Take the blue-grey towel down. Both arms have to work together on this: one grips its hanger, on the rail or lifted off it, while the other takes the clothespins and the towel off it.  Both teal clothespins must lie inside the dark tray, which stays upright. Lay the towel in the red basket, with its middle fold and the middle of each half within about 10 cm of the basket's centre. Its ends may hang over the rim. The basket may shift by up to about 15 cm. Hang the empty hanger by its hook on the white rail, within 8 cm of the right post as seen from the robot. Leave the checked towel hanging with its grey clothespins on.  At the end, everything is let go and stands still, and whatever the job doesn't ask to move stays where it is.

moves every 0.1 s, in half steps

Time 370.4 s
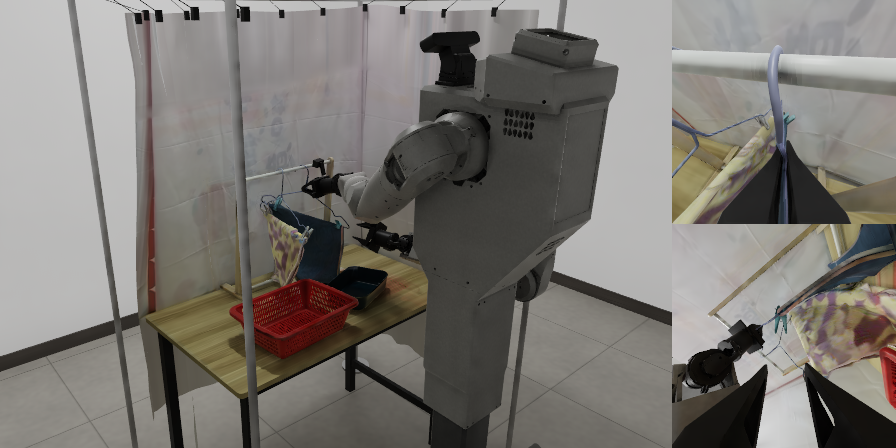C520 R518690742420500561465581454044e630683626 L468664786418525552553501585005e530635652 E500527

R470494530499498502500
R454488548497498503500
R447482557496500505500
R457484545
R458488538
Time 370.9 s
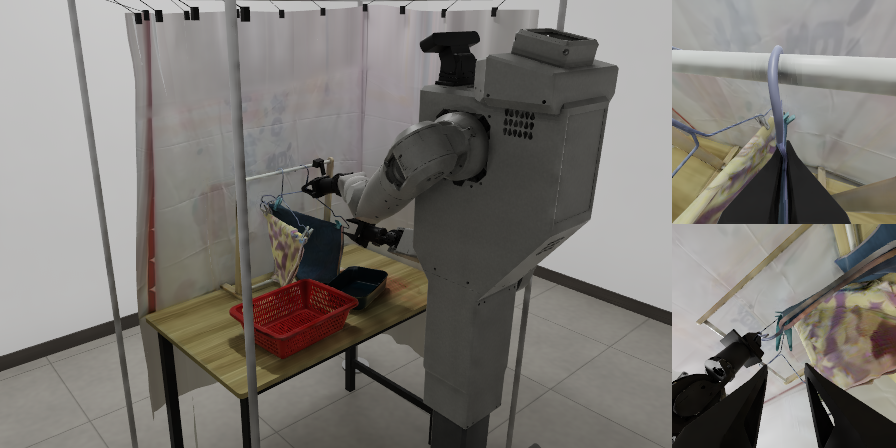C520 R508688752420499560464580453044e620683636 L468664786418525551553501585005e530635652 E500527

R455494538497498500500
R453500537e445488532
R453488537e444486529
R460484526
R465488517
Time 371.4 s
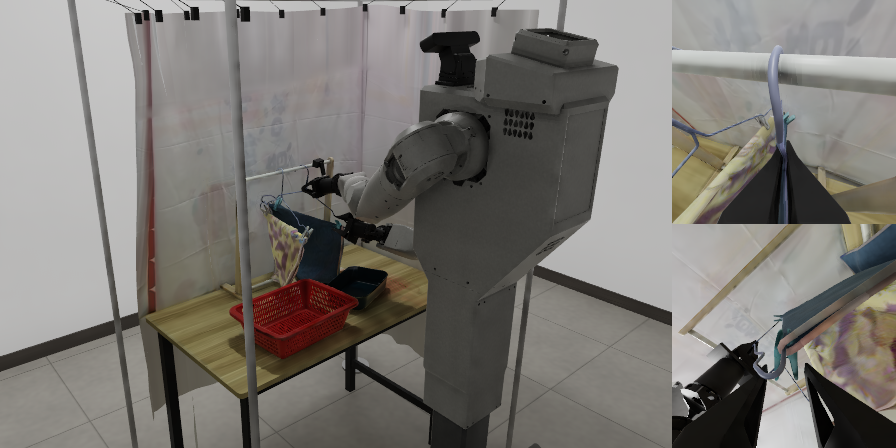C520 R498688761420500560464579451044e611681643 L468664786418525551553501585005e530635652 E500527

R481494510
R493498502
R498498499500500500460
R498500499500500500460
R498500499500500500472
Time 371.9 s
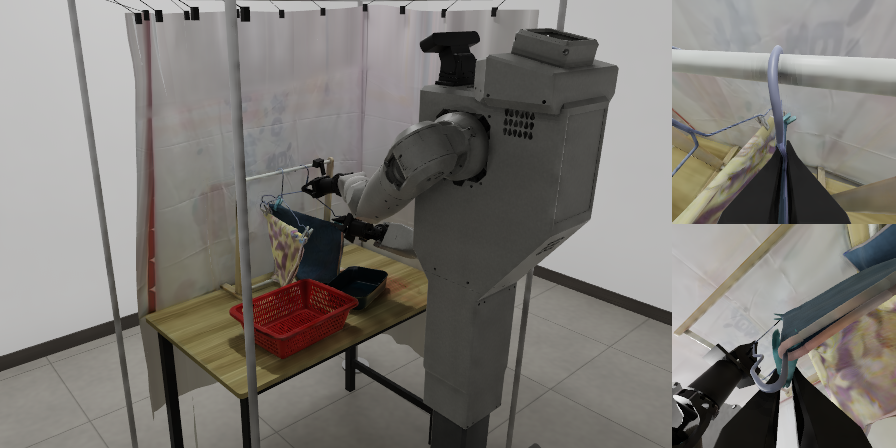C520 R497688762419500559464579451012e609681645 L468664787418525552554501584005e530635652 E500527

R500498500500502500489 L500496500
R500496500500502500489 L500496500
R498496499500500500489
hold
hold
R496486486
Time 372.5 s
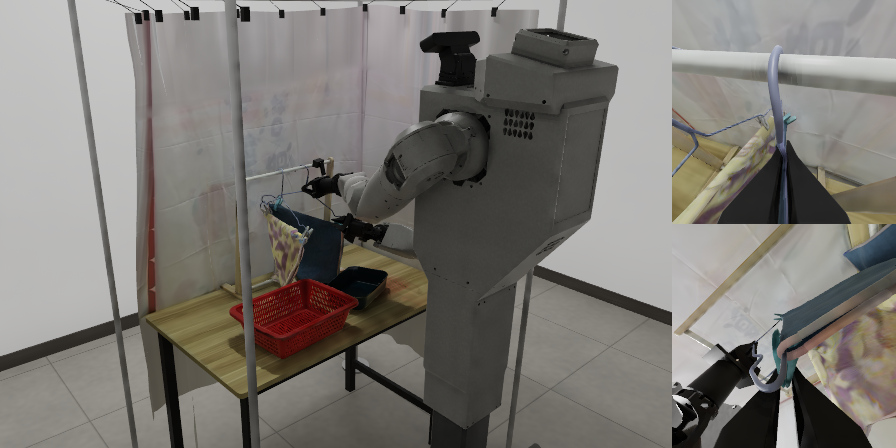C520 R497688761420500560464579451012e609681644 L468664787418525552554501584005e530635652 E500527

R488474471
R482468462
R478464458
R487476476
R498490493
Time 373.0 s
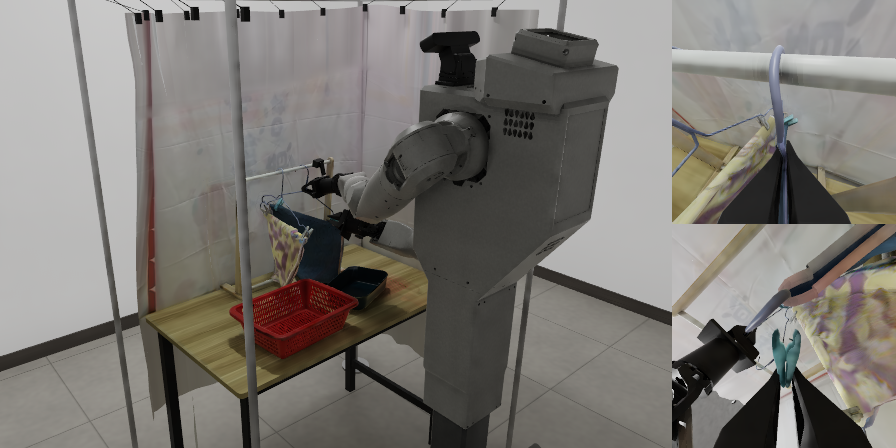C520 R493682754419499559463579451012e608681639 L468664787418525552553501585005e530635652 E500527

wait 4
L500496500
hold
L500496500
L500496500
L500496500
R500496500 L500496500
R500496500 L500496500
L500496500
L500496500
R500496500 L500496500
L500496500
L500496500
hold
R500496500
hold
L500496500
hold
hold
hold
R514500486501502493490
R529504472501502483490
